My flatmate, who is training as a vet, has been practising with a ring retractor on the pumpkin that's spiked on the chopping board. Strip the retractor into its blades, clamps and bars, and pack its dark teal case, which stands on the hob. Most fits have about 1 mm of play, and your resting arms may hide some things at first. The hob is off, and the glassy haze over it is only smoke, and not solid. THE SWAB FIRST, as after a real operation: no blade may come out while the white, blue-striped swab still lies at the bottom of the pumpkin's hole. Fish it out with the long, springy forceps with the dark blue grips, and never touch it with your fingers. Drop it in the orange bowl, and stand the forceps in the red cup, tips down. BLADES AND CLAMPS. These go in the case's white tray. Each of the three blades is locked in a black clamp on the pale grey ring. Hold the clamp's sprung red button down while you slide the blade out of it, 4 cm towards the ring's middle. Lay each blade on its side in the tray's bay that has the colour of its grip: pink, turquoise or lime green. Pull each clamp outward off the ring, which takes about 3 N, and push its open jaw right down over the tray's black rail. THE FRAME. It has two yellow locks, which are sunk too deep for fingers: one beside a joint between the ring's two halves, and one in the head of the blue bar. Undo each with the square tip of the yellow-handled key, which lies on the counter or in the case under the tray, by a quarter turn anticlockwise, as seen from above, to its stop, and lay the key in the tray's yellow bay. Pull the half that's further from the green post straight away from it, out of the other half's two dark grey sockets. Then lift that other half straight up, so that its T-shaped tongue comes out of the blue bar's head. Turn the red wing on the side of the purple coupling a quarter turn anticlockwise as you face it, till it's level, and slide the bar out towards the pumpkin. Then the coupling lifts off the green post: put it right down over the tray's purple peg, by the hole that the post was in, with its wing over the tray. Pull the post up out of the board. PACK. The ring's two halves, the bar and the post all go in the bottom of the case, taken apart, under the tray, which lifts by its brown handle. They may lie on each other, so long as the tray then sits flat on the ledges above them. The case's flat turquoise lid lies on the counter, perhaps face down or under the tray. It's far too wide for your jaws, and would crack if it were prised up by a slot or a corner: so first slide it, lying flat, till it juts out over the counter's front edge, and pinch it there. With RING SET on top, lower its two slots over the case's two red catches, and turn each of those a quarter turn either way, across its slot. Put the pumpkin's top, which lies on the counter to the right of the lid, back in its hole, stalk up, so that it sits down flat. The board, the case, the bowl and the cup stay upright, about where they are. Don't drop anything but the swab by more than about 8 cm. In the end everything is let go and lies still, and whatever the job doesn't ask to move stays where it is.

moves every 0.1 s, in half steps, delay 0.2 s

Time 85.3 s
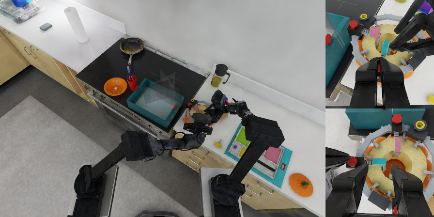C560 R561726375440573533552504585037 L554725365523549584597499474000

L499506503
L499504503
L499504503
L499504503
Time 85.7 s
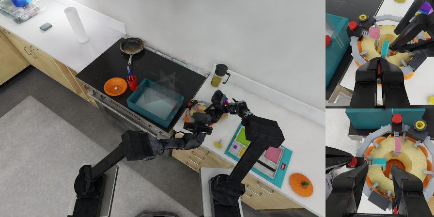C560 R561726375440573533552504585037 L554726366523549584596499474000

hold
hold
hold
hold
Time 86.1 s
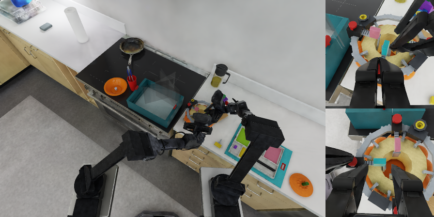C560 R561726375440573533552504585037 L554726366523549584596500474000

hold
R491516504 L502508499
R484528508 L501516497
R479534508498498501500 L501518497
R481534505 L501514497
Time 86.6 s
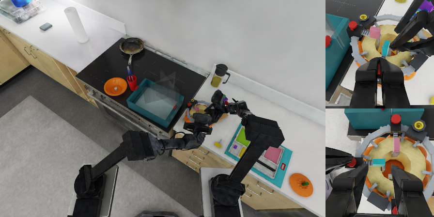C560 R561726376441573533552504585037 L554727367523548584596501474000

R484530504 L503510497502500499500
R487526505 L503510497
R487522505 L503508497
R490518502496498500500 L503506497
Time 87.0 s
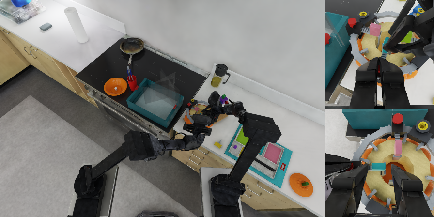C560 R558731377440573533552504586037 L554729367522548585597501474000

R493514498 L501512497
R496508500 L500516496
R495508498 L500516496
R496508495 L502512495
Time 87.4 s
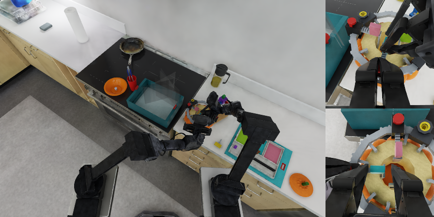C560 R557733378441574532551504586037 L554730367522547585597501474000

R497506497 L500510496
R497504497 L502510493
L502508493
L500510494
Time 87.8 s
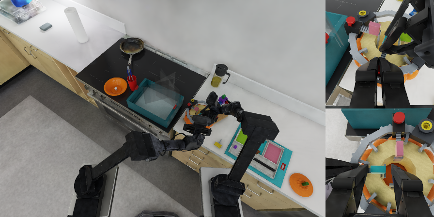C560 R557734378440574531551505586037 L554731367523547585596501474000

L500510494
L499508496
L499508496
L499508496
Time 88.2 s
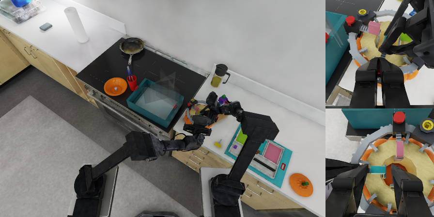C560 R557734378440574531551505586037 L554731367523547585597501474000

L497504499
L499504498
L499504498
L499504498
L499504498
L499504498
L499504498
L499504498
L499504498
L499504498
R500500500500500500463 L499504498
R500500500500500500463 L499504498
R500500500500500500477 L499504498
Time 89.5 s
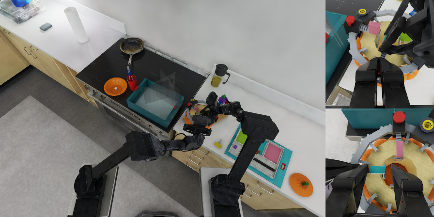C560 R557734378440574531551505586030 L554731367523547585597501474000

R500500500500500500477 L499504498
R500500500500500500477 L499504498
R507500512 L499504498
R513500523 L499504498
R514500520 L499504498
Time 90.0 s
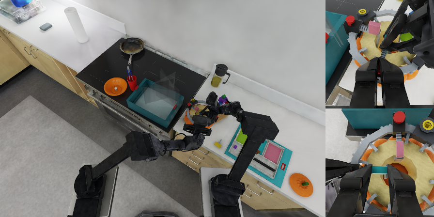C560 R557734378440574531551505586023 L554731367523547585597501474000

R518498525 L499504498
R520498531504504499490 L499504498
R524498534504506499490 L500504496
R517496523 L500504496
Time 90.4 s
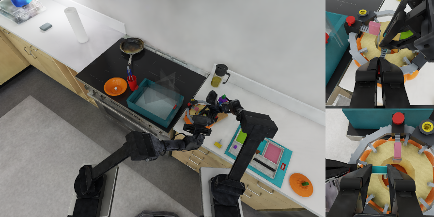C560 R557734379439574528548507587023 L554731367523547585597501474000

R513496517 L499504498
R513496517 L499504498
R516496520 L499504498
R515496522 L500504496
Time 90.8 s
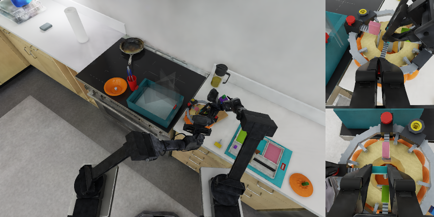C560 R559734383440574530550506586023 L554731367522547585597501474000

R513496517 L499504498
R509494512 L499504498
R507494508 L500504496
R506496504 L499504498
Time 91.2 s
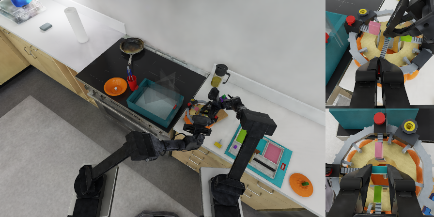C560 R560734386440574530550506586023 L554731367522547585597501474000

R508496503 L499504498
R508496503 L499504498
R507498502 L499504498
R505498502 L499504498
R503498503 L499504498
L499504498
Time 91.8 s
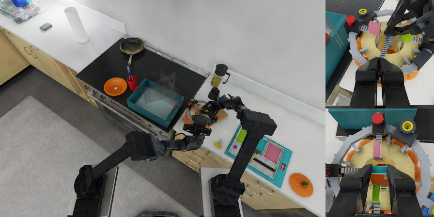C560 R561734386440574530551505586023 L554731367522547585597501474000

L499504498
L499504498
L499504498
L499504498
R500460500 L489476487497500503500
R500422500 L478448476494502507500
R503398501505494490490 L471440475487506516500
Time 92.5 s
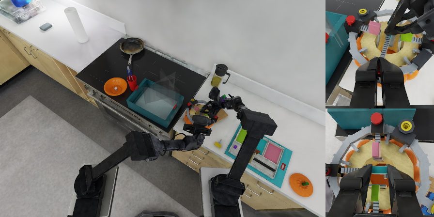C560 R561734386440574531551505586023 L554731367522547585597501474000

R504400500507488480490 L468436484482508520500
R501432502506490483490 L478444493487506511500
R499450498506488476490 L476442498485508510500
R503458497506484466490 L467442502480512516500
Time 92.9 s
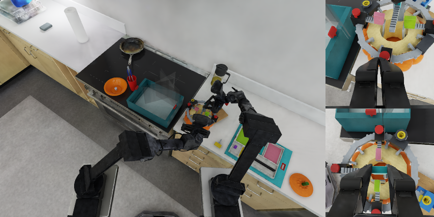C560 R563719386444577530550502587023 L549728361520558579595510469000

R513454495508484459490 L461432504476518516500
R517456494508484454490 L458432503475518512500
R529464491508488452490 L458434501475522507500
R534468489506490453490 L458436497476524505500
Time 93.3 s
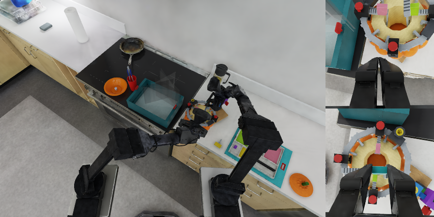C560 R564714385456585528544493590023 L545725359518570569590516460000

R543476484506492453490 L458434497477526500500
R547484478503492452490 L454436496478528498500
R553496471499494453490 L454434496480530493500
R558504467497496454490 L454434496481532490500
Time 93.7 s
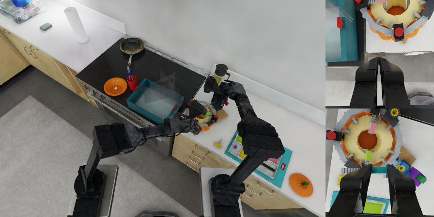C560 R570708383479593529536480591023 L538719357522582552581515443000

R566510464495496453490 L453434494486532486500
R571516462493496453490 L453434494489530483500
R548514473494496468490 L468448499494518485500
R546518474494496472490 L484464504498506490500
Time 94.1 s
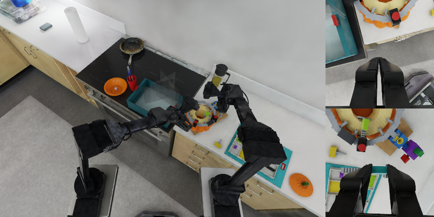C560 R582709377509596527527471592023 L529711355535588533564503423000

R555526470492496469490 L498476505502500493500
R553526471493496471490 L500478504504500494500
R557530470489496472490 L498478507505502496500
R564538465487498471490 L498476507505502496500
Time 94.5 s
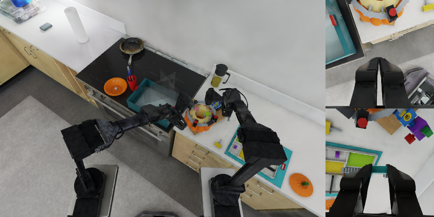C560 R592712373527593524521470593023 L526708354540587528560498420000

R571544460485500472490 L500482506
R569548461484498474490 L498490505
R569550461484496474490 L498494505
R569554461482496475490 L500496504
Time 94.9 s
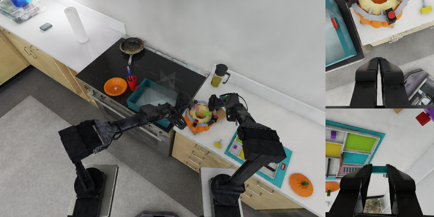C560 R603717368542589519517472595023 L526705354542586529559498419000

R548542469485496484490
R546542470486496486490
R552548467485496484490
R560556462481496484490
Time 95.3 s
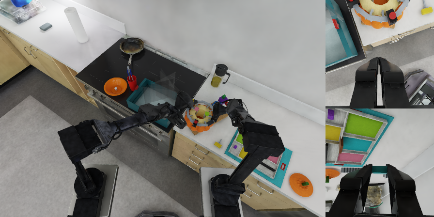C560 R613724363552584513513477596023 L526705355542586529559498420000

R544542470485496489490
R542544471486496490490
R548550469485496489490
R558558461483496489490
